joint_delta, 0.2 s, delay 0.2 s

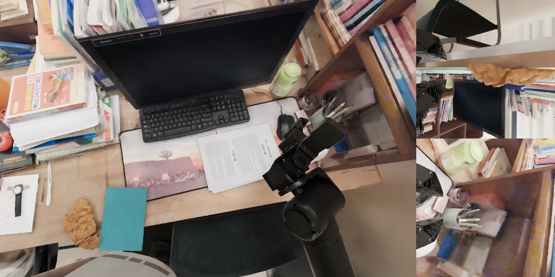R joints 2 -45 8 -124 -75 23 -73, 491 -408 214, 69 -49 -53, -58 -82 0, 35. L joints 34 26 -72 -56 149 -31 -104, -50 190 6, 98 -21 -3, 3 -1 100, 30. Camera 250 -125 780, 25 4 -97, 18 -98 1

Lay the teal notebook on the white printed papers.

R500500500500500500500501 L492518502445488471538499
